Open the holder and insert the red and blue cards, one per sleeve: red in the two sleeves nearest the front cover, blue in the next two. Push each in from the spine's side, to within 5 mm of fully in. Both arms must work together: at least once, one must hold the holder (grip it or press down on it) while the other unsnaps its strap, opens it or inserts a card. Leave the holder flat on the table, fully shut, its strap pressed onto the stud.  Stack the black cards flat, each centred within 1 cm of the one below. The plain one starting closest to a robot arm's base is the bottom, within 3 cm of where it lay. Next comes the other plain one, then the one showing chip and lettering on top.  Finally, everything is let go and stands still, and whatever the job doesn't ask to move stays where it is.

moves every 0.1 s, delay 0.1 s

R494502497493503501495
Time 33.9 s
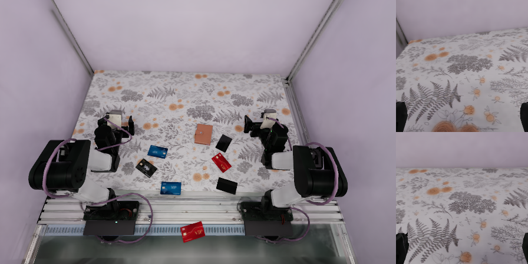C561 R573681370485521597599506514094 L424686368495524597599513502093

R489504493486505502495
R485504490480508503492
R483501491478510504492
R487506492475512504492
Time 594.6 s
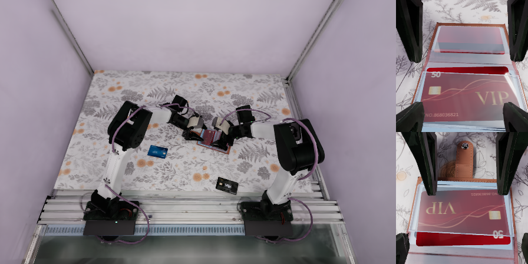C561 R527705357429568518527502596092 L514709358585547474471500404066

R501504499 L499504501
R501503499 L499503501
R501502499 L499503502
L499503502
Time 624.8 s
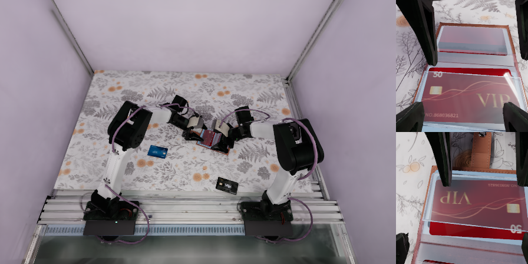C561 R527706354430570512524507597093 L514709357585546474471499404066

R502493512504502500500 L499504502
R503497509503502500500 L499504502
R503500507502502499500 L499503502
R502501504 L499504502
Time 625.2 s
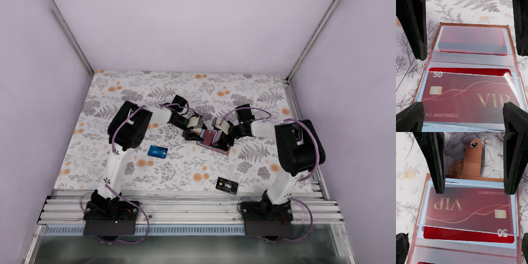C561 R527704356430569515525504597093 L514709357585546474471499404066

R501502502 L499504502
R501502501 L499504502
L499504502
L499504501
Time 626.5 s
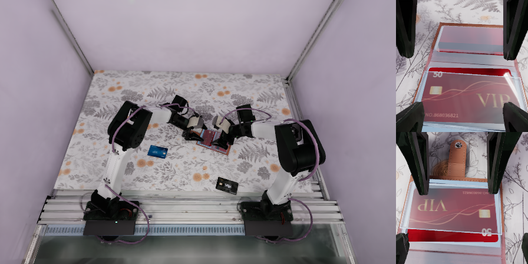C561 R527704359431569521529500596093 L514709357585546474471499404066

R499511491497500499500 L499504502
R499512490497500499500 L499504502
R499513490496500499500 L499504502
R499513490496499499500 L499504501
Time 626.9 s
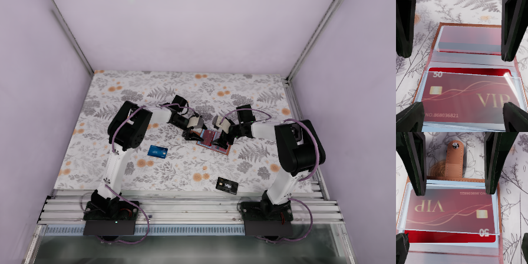C561 R528705359431569522530499595093 L514709357585546474471499404066

R499511493 L499504501
R499512493 L499503501
R499513493 L499504502
R499513493 L499504502
R499514492 L499504502
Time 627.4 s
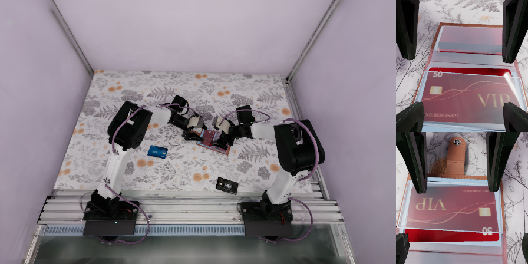C561 R528705359431569522530500595093 L514709357585546474471499404066

R499513492 L499504502
R499512492 L499504502
R499511492497499499500 L499504502
R499511492497499499500 L499504502
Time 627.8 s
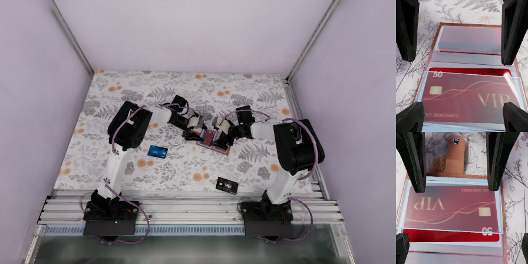C561 R528706359431569522530499595093 L514709357585546474471499404066

R499510492 L499504502
R499507495 L499504502
R499502498 L499503501
L499504501
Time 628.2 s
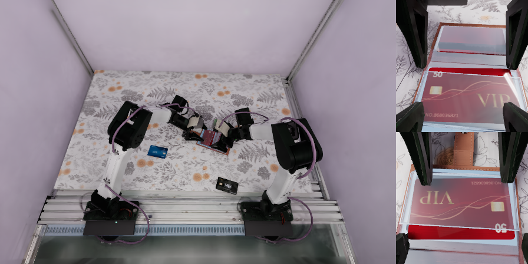C561 R527709357431570520529502596093 L514709357585546474471499404066

L499503501
L499504502
L499504502
L499504502
L499504502
L499504501
L499504502
L499504501
L499504502
L499504501
L499503502
L499504502
R500499499 L499504502
R500499498500501501500 L499503501
R499499498 L499504501
R499498498500502501500 L499504502
R498497499501503500500 L499504502
R498497499500503500500 L499503502
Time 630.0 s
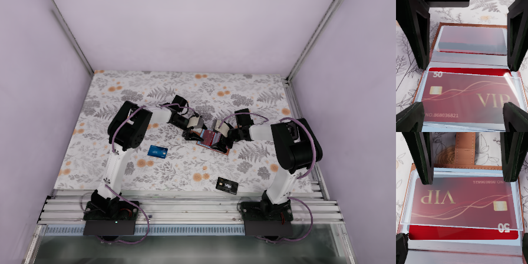C561 R527709357431570520530502595093 L514709357585546474471499404066

R498497500500503500500 L499504501
R499497499 L499503502
R500497499 L499504502
R500497499 L499504502
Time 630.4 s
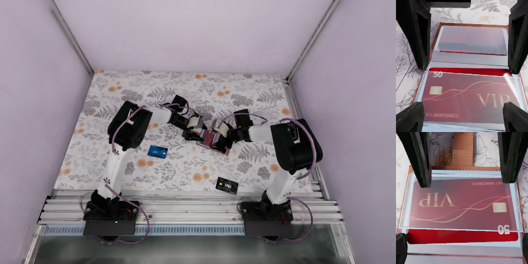C561 R527709357432570522532502595093 L514709357585546474471499404066

R500497499 L499504501
R500497499 L499503501
R499497499 L499504502
R499498499 L499504502
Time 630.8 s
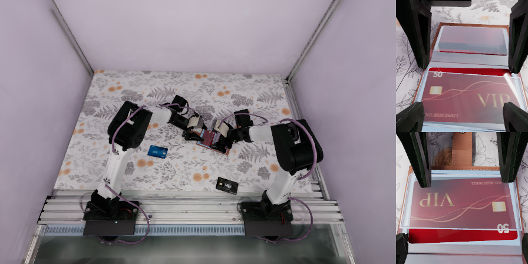C561 R527709357432570522533502594093 L514709357585546474471499404066

L499503502
L499504502
L499504501
L499504502
L499503502
L499504502
L499504501
L499504501
L499504502
L499504502
L499504502
L499504502
L499503501
L499503501
R499501499 L499504501
R498501499 L499504502
R498501499 L499504502
R498501499 L499504502
R498501499 L499504501
R498501499 L499504502
R498501499 L499504502
R498501499 L499504502
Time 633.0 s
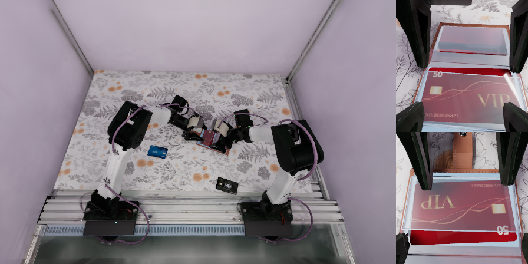C561 R526708357432570523533501594093 L514709357585546474471499404066

L499504501
L499504501
L499504502
L499503502
L499504502
L499504501
L499504502
L499503502
L499504502
L499504501
L499504502
L499504501
L499503502
L499503502
L499504502
L499504502
R500502499 L499504501
R500502499 L499504501
R500502498 L499504501
R500502498 L499504502
R500502498 L499504502
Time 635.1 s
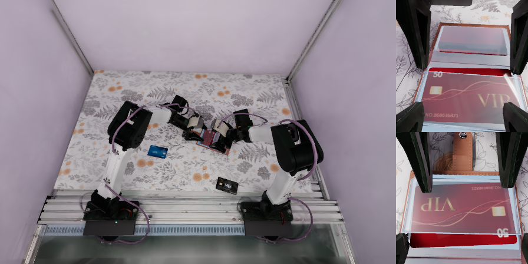C561 R526708357432570523533501594093 L514709357585546474471499404066

R501502498 L499504502
R501502498 L499504502
R501502498 L499504501
R501502498 L499504501
R501502498 L499504501
R501502498 L499504502
R501502498 L499504502
R501502499 L499504502
R500502499 L499504502
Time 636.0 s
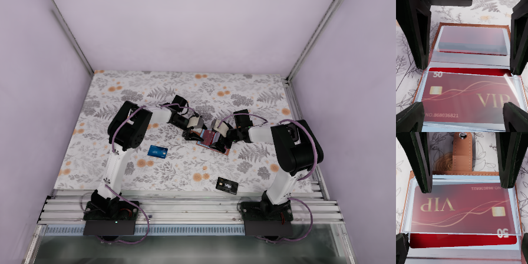C561 R526708357432569523533501594093 L514709357585546474471499404066

R500502499 L499503502
R500501499 L499503502
R501501499 L499504501
L499504501
L499504501
L499504502
L499504502
L499503502
R500500500500499500495 L499503502
R500500500500499500495 L499504502
R500499500500499500494 L499504502
R499498501500499500494 L499504502
R499498500500499501494 L499503502
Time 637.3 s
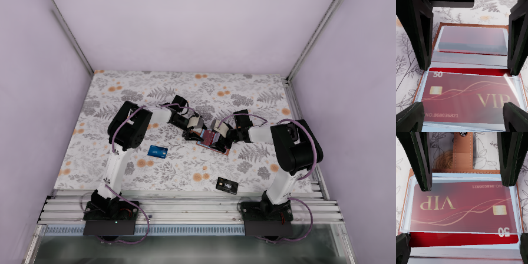C561 R526709357432570523533501594088 L514709357585546474471499404066

R499498500500499501494 L499504501
R499499500500499501507 L499504501
L499504502
L499504502
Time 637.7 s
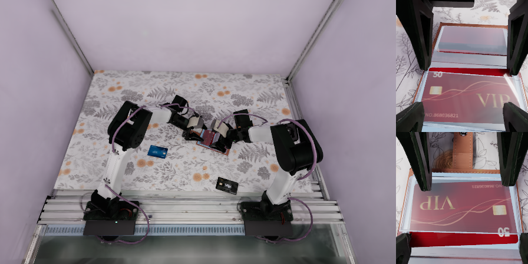C561 R526709357432570523533501594088 L514709357585546474471499404066

L499504502
L499503502
L499504502
L499504502
L499504501
L499503502
L499504502
L499504502
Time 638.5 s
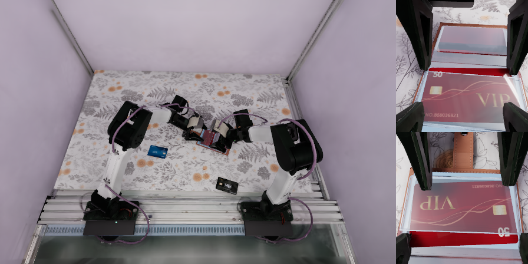C561 R526709357432570523532501595088 L514709357585546474471499404066

L499503501
L499504501
L499504501
L499504502
R499499500500500500514 L499504502
R499499500500500500506 L499503502
R499499500500501500505 L499504502
L499504502
L499504502
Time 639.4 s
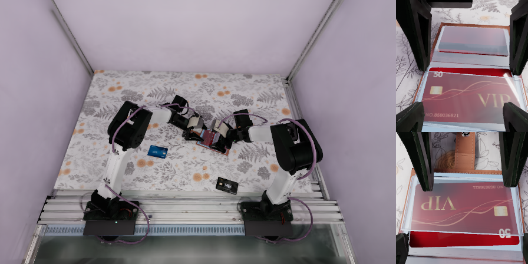C561 R526709356432570522532502595092 L514709357585546474471499404066

L499504502
R501499500 L499504502
L499504502
L499504502
R501498500 L499504502
L499504502
L499504502
R501498501 L499504502
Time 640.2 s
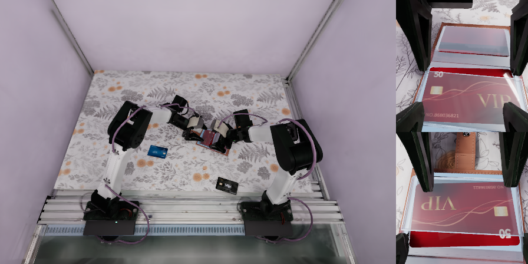C561 R526709356432570522532502595092 L514709357585546474471499404066

R501498501 L499504502
R501498501 L499504501
R501498501 L499504502
L499504502
L499504502
L499504502
